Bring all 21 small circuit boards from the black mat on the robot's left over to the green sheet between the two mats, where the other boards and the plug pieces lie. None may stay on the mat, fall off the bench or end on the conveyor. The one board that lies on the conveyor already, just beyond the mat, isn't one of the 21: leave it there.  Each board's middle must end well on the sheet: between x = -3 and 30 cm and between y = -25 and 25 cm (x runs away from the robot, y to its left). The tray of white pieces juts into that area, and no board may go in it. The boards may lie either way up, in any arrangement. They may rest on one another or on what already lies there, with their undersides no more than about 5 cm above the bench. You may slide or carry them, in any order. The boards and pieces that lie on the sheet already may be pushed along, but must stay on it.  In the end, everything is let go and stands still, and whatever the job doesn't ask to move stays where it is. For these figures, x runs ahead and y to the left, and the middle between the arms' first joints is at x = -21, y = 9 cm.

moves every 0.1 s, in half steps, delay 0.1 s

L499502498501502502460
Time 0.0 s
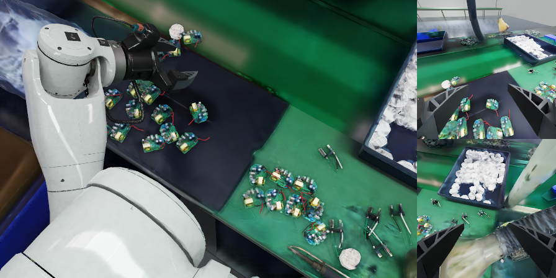C568 R640647254518583552595500467089e622567147 L488647354567559545557497418090e452634250

L500504496500504504460
L498518485501516513460e448474497
L500528475503528521473e427462500
L493544463502538531486
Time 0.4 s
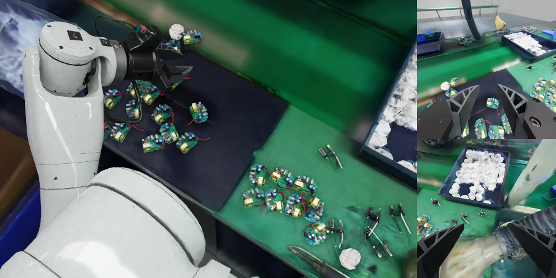C568 R640647254518583552595500467089e622567147 L488649351567564539548503413035e446631251

L493548460502544536500
L494550457501548538500e422440521
L494550457502548540500e420430525
L491554455503548542500
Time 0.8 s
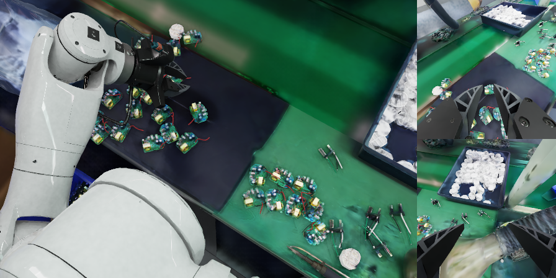C568 R640647254518583552595500467089e622567147 L488658343558579520516514402032e433621254

L492550454504548539500
L495548455503548537500e449430540
L496548456503548537500e449418552
L491550452502550540500
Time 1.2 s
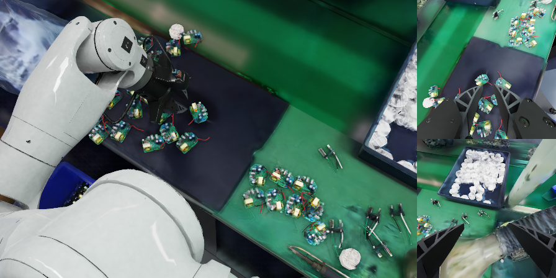C568 R640647254518583552595500467089e622567147 L487668335539592507478517404032e423608262

L492548454502550540500
L494546457504550539500e485430571
L496544461505550536500e493424582
L493538463503542533500
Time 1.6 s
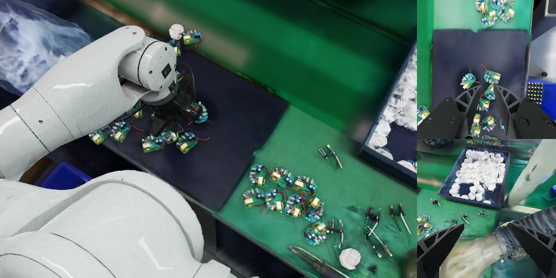C568 R640647254518583552595500467089e622567147 L485679325511599500440506420032e420595275

L495530471502534529500
L500516488503522517500
L503504498502512508500
Le503484514
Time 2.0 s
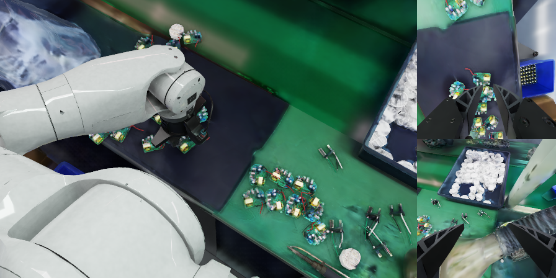C568 R640647254518583552595500467089e622567147 L485683322500600500430500428032e421590282

Le500484512
hold
hold
hold
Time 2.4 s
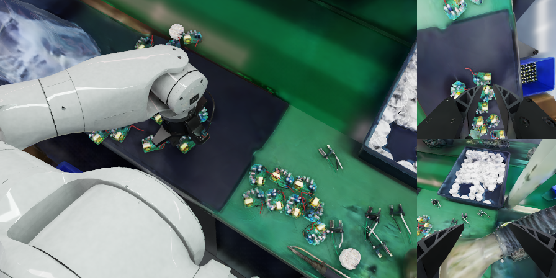C568 R640647254518583552595500467089e622567147 L485683322500600500429500429032e422589284

L500506500
L499514503
L498528504
L500538504
L501546502
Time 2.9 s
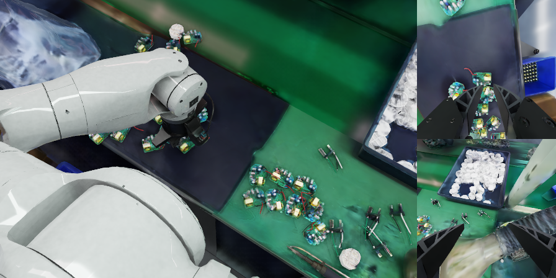C568 R640647254518583552595500467089e622567147 L484687323499600501429500429032e423592283

L503548501e511526499
L502546499e511524499
L500542500
L503532498
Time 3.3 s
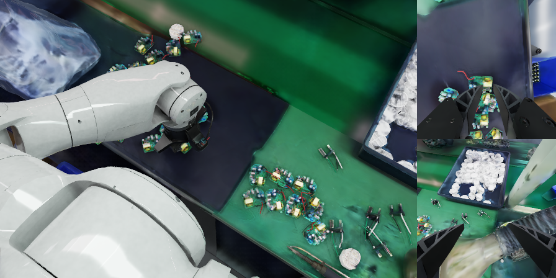C568 R640647254518583552595500467089e622567147 L484696323499600501429500429032e424597283

L503522498
L503510501
L501504502
hold
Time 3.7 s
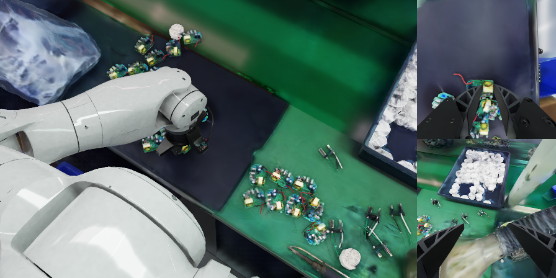C568 R640647254518583552595500467089e622567147 L484699323500600500430500429032e425600282

hold
L499502498499502498469
L499500498499502498469
L497490499500500500482
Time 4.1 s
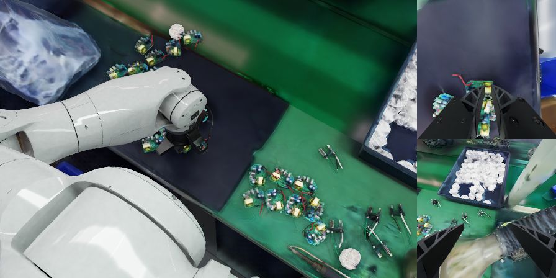C568 R640647254518583552595500467089e622567147 L484699323500600500429500430018e425599282

L501478502500500500483
L514462504500498500483
L526452506
L571456515502496499490
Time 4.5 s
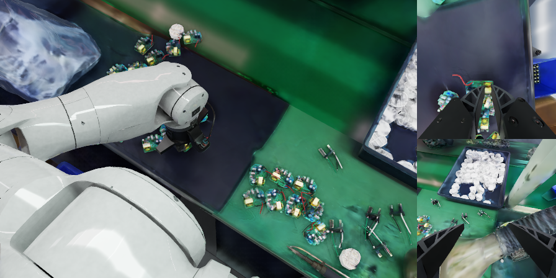C568 R640647254518583552595500467089e622567147 L487693323500600499430499429018e427601284

L607464522502492499490
L642480523502492496490
L651488527502490496490e608562556
L656492524502490495490e616544563
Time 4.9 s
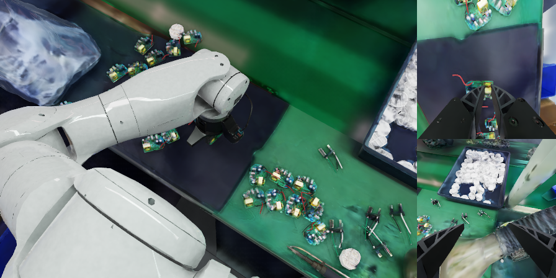C568 R640647254518583552595500467089e622567147 L509690325498600499435498424018e442611290

L649490533502492496490
L649492528502492496490
L651492523501492497490
L645498524501492497490e632492543
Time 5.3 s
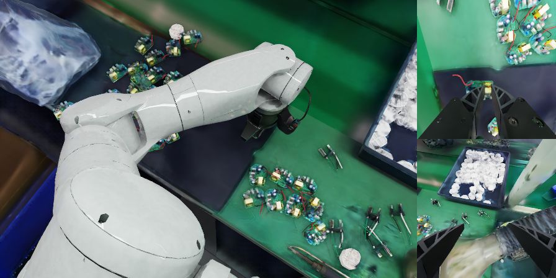C568 R640647254518583552595500467089e622567147 L541690331499600500441499419018e469617300

L640504524501492497490
L607518518502494499490
L581526509502496499490
L539534503e546490504
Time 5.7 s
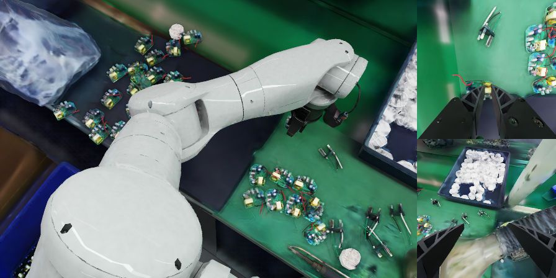C568 R640647254518583552595500467089e622567147 L559693335500600501445500417018e486617303

L516536500e522488506
L498528505
L499520503
L502510499
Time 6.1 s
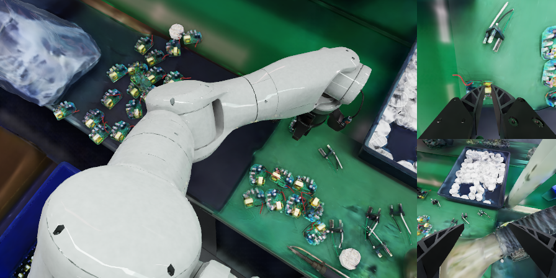C568 R640647254518583552595500467089e622567147 L561699335500600501445501417018e490616303

L499504498
hold
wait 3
L499502498498500501514
L499500498498500501513
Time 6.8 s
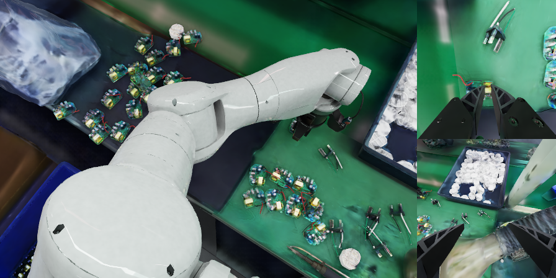C568 R640647254518583552595500467089e622567147 L561699335500600500445500417019e491616303

L502484499500500500511
L502470499
L493446504e476468530
L483428507e467456539
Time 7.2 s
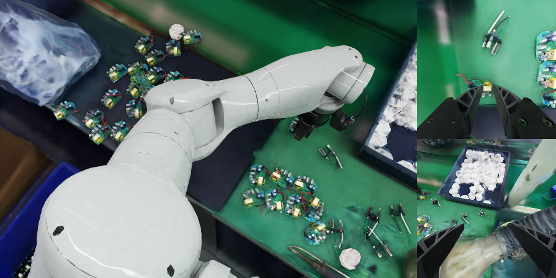C568 R640647254518583552595500467089e622567147 L561694333500600499445499417030e488614305

L460416518
L439416518
L426436516
L428454515e424454520
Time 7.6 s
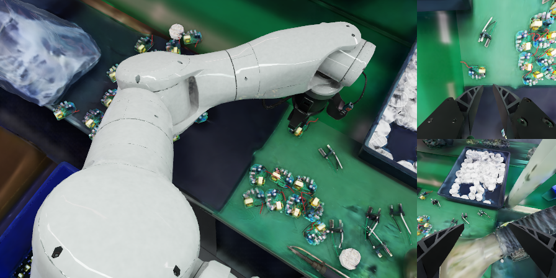C568 R640647254518583552595500467089e622567147 L551679335500600500444500417030e478606311

L448478509e448458518
L467490514
L488496507
L495500503
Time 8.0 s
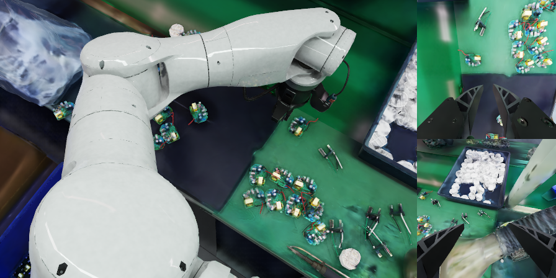C568 R640647254518583552595500467089e622567147 L544676336500600500445500417030e470601313

hold
hold
Le498472513
Le500446525
L497494511e505430529
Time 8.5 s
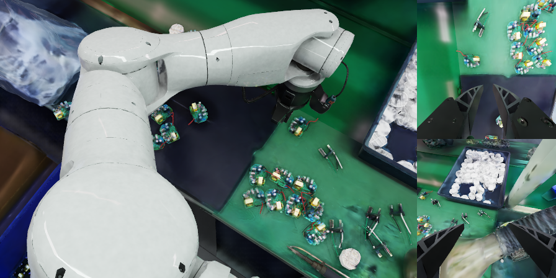C568 R640647254518583552595500467089e622567147 L544677335500600499444499417030e470597315

L499494510e509426527
L497494515e512420525
L497490523506496499500e516412525
L495492524506496499500e522406522
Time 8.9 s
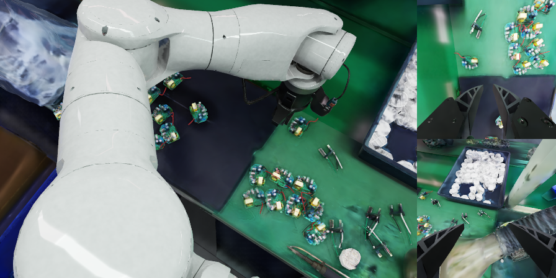C568 R640647254518583552595500467089e622567147 L545676334500600499443499418030e472586319

L491496517e529402518
L492498509e538394515
L490498510e548386512
L489498513503494501500e557382507
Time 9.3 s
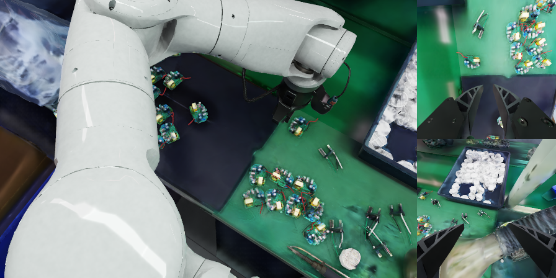C568 R640647254518583552595500467089e622567147 L546676333501600498442499419030e477574321

L484496521504492502500e563382501
L481494527505490502500e568382494
L478492535506488503500e571384487
L475490542508486502500e574388481
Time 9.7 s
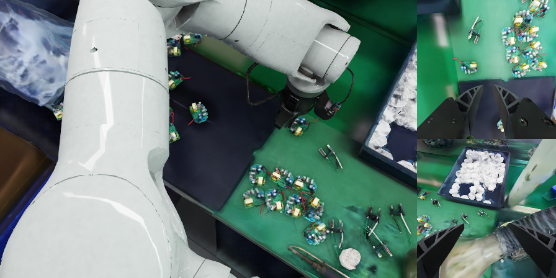C568 R640647254518583552595500467089e622567147 L547677330501600496439497420030e484564321

L475488549510484501500e563404481
L473486554513482502500
L480488541509486500500
L482492533506488499500e516464491
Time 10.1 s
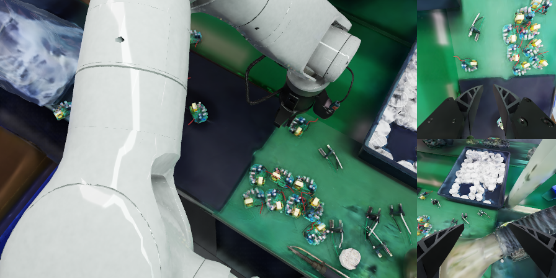C568 R640647254518583552595500467089e622567147 L546676332500600498440498420030e490556320

L483494530504488500500e516466491
L484492532506486499500
L485492534506486499500
L482492533506486499500
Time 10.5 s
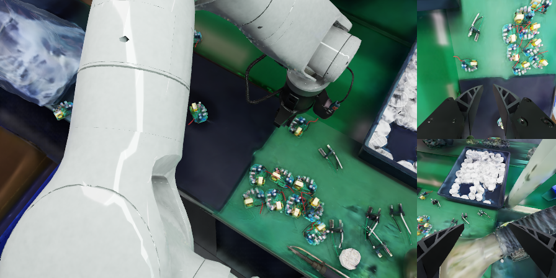C568 R640647254518583552595500467089e622567147 L546676333500600499441499419030e491555320

L481498520503488501500
L482504508499490503500
L488504502498494501500
L495502503
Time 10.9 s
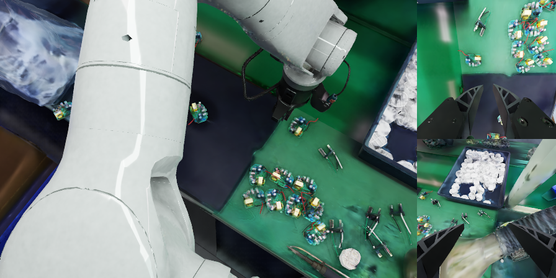C568 R640647254518583552595500467089e622567147 L544676336500600500444500417030e492552319

L497500502
hold
hold
hold
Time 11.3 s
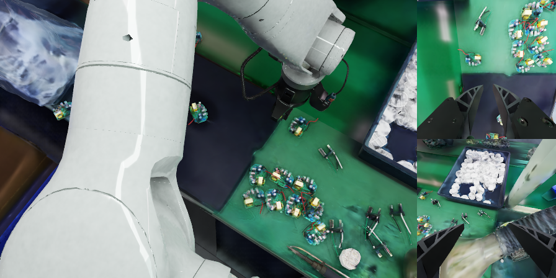C568 R640647254518583552595500467089e622567147 L544676336500600500445500417030e491552319

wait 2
L490500503500494500500
L481500506500490500500
L439506518500472500500
L404512529500454500500
L369526540498436501500
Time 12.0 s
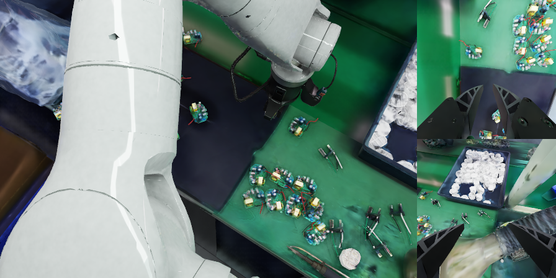C568 R640647254518583552595500467089e622567147 L533677340500600501462501408030e482553319

L355534545500428500500
L345542544498426501500
L345546539497428499500
L369544537498440501500
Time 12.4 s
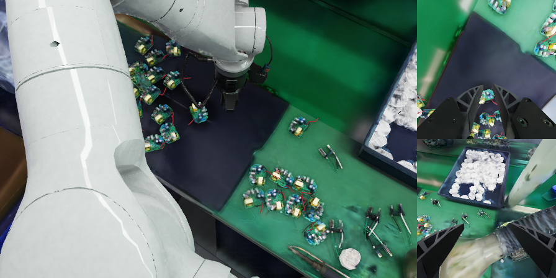C568 R640647254518583552595500467089e622567147 L502685350501600501517500401030e462559318

L391542527498450501500
L442530515500472500500
L472522504500488500500
L497510499
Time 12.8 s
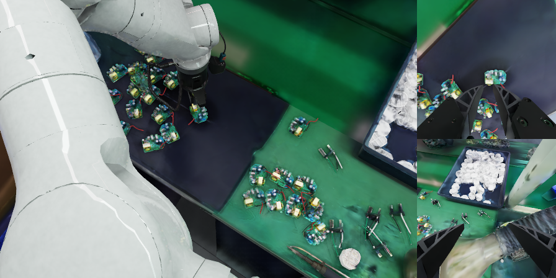C568 R640647254518583552595500467089e622567147 L491690353500600501534500406030e455563316

L497504499
hold
hold
L502516496
L503530494
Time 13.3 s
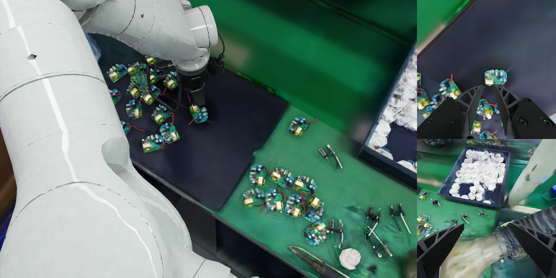C568 R640647254518583552595500467089e622567147 L491692354501600501535501406030e455564317

L501540493
L500540496
L500528496
L502516495
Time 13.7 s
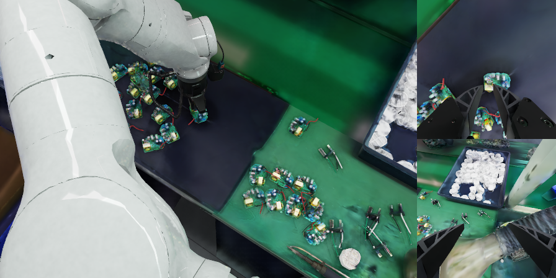C568 R640647254518583552595500467089e622567147 L490698353500600501535500406030e458568318

L503506498
hold
hold
hold
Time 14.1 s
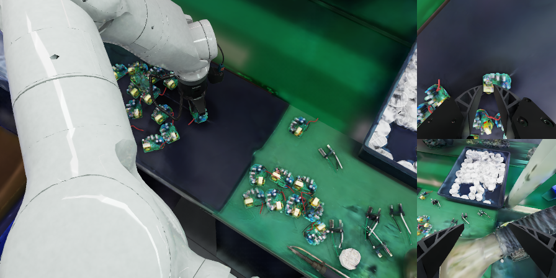C568 R640647254518583552595500467089e622567147 L491699353500600500535500406030e459569318

L500500500498500501471
L500500500500500500471
L500490500500500500483
L501480497500500500483
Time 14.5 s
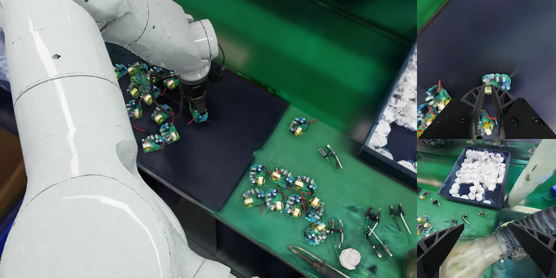C568 R640647254518583552595500467089e622567147 L491699352500600500534500406018e458568318

L513462495500506500483
L525452488500512500490
L567456472500528500490
L596466455500542500490
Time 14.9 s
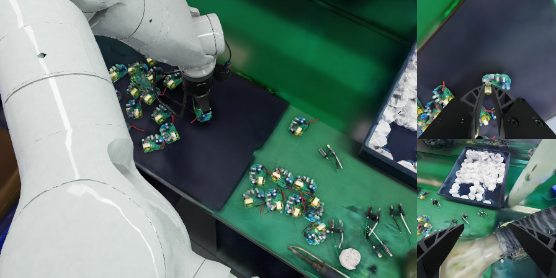C568 R640647254518583552595500467089e622567147 L497691349500600500525500403018e460564318

L621480441500554500490
L629492439500558500490
L633498434500560500490
L631500431500560500490
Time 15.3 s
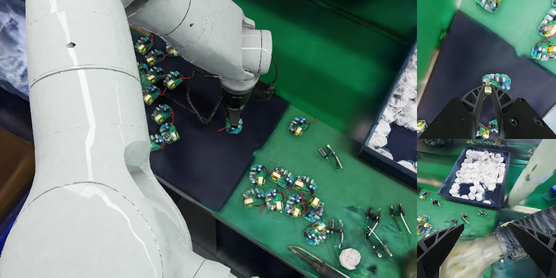C568 R640647254518583552595500467089e622567147 L522689338500600501486501401018e475561320

L627508433498558501490
L622516436498556501490
L594528451500544500490
L566536463500530500490
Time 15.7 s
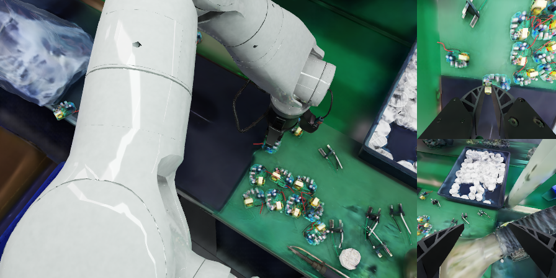C568 R640647254518583552595500467089e622567147 L546691326501600500451501413018e494563320

L530540481501514502490
L511538491501506502490
L499530498
L497524499
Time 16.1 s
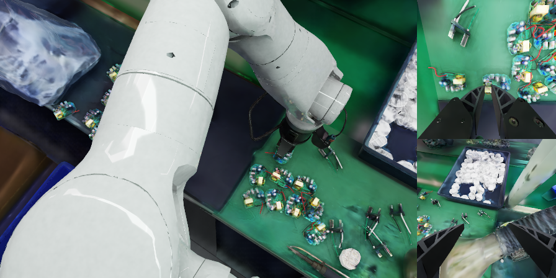C568 R640647254518583552595500467089e622567147 L550698323500600500445501416018e502568319

L498512501
L498506501
hold
hold
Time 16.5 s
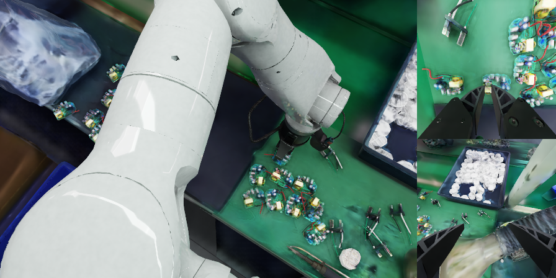C568 R640647254518583552595500467089e622567147 L550700323500600501445501416019e502569319

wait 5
L498498501500500500514
L498498501500500500513
L500488500500500500511
L500478500
L482462505500492500500
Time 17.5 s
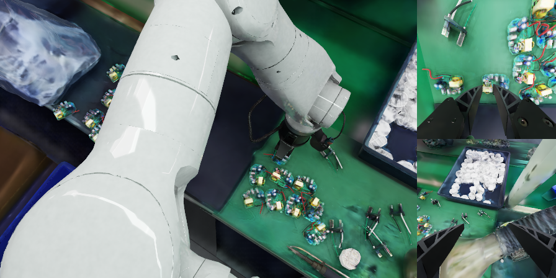C568 R640647254518583552595500467089e622567147 L550698323500600501444500417030e500568319

L467450507500486500500
L426454512499468498500
L392462515499452498500
L359480518500442500500
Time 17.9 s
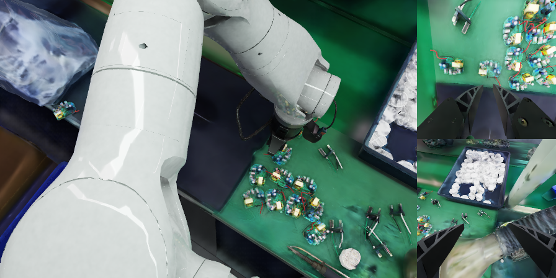C568 R640647254518583552595500467089e622567147 L536690324500600500463500407030e486562320

L353492516500440500500
L345498514498438501500
L348498515499438498500
L350502516499438498500
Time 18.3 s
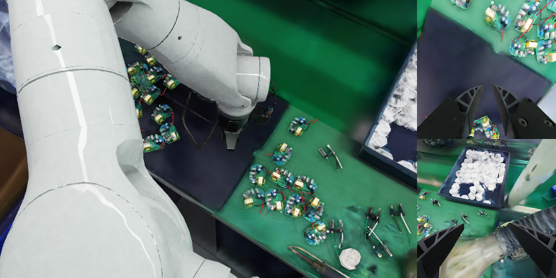C568 R640647254518583552595500467089e622567147 L506689328500600500504500400030e458562316

L352504515499438498500
L379504513500448500500
L404504508502456499500e426510446
L448502509502474499500e463502471
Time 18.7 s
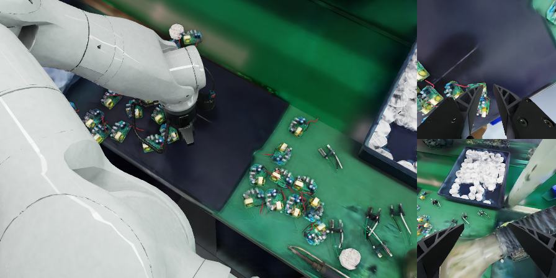C568 R640647254518583552595500467089e622567147 L480691330499600500540500408030e437563306

L478502506501490497500
L498500505
hold
hold
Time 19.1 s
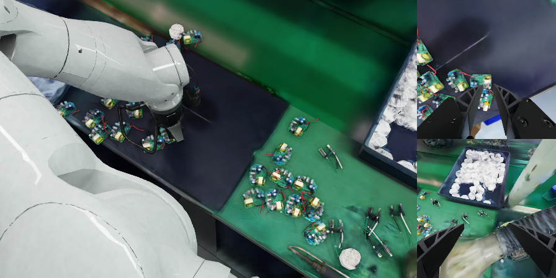C568 R640647254518583552595500467089e622567147 L477691331500600500544500410030e434564304

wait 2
L501514502500498500500
L499530503
L496538500
L495540496
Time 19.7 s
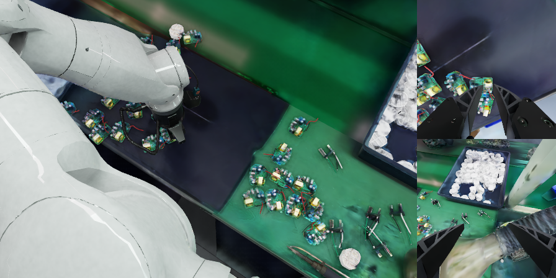C568 R640647254518583552595500467089e622567147 L478696331501600501545500411030e438565307

L496528498
L496518498
L499508498
hold
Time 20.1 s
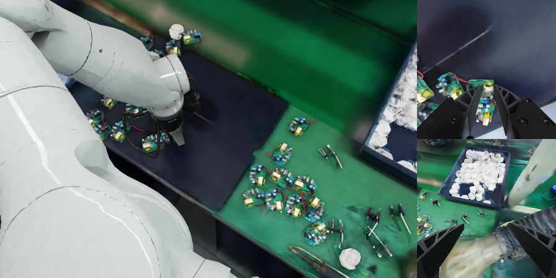C568 R640647254518583552595500467089e622567147 L477700331500600500545500411030e441566309

hold
hold
L503498501500498500470
L503498501500498500470
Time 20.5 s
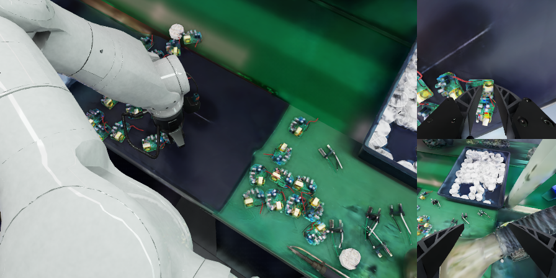C568 R640647254518583552595500467089e622567147 L477699331500600500545500411018e440566309

L500488500500500500483
L499478498500500500483
L517464497500504500483
L535454496500510500490
